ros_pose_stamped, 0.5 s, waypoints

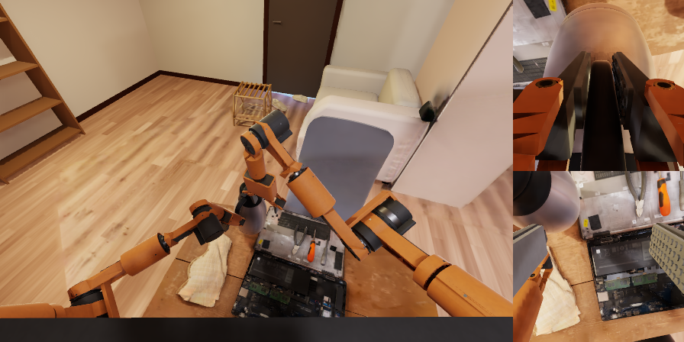R 496 -29 331, 22 -13 -97, -50 -87 0, 70. L 545 69 174, 44 -25 -86, 50 86 1, 16. Base. Camera 55 1 928, 71 0 -70, 0 -100 0
right_pose: {position: {x: 0.4959, y: -0.0294, z: 0.3315}, orientation: {x: 0.958, y: -0.255, z: 0.126, w: 0.035}}
right_gripper: {position: 0.0703}
left_pose: {position: {x: 0.5452, y: 0.0690, z: 0.1738}, orientation: {x: 0.251, y: 0.931, z: -0.066, w: 0.256}}
left_gripper: {position: 0.0164}
base: {forward: 0.0000, left: 0.0000, turn_left: 0.000}

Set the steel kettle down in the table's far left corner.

right_pose: {position: {x: 0.4961, y: -0.0294, z: 0.3317}, orientation: {x: 0.958, y: -0.256, z: 0.125, w: 0.034}}
right_gripper: {position: 0.0722}
left_pose: {position: {x: 0.5586, y: 0.0924, z: 0.1691}, orientation: {x: 0.250, y: 0.932, z: -0.066, w: 0.255}}
left_gripper: {position: 0.0000}
base: {forward: -0.0001, left: 0.0000, turn_left: -0.001}
